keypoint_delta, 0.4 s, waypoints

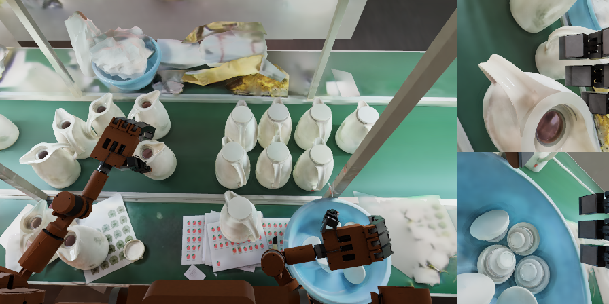R 392 1072 292, 1 84 55, -78 -34 53, 87, tips -131 -40 142, -190 -138 129, -168 -169 126, -142 -194 113. L -341 1054 554, 7 100 2, -40 1 92, 53, tips -125 21 150, -166 134 116, -125 147 123, -88 160 114. Camera 1271, -1 88 47, 100 2 0

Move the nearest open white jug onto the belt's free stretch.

R500500500496499502503502498t500501500i500500500r499500500 L589504496503507469513492485i500500501m500500500r501499500
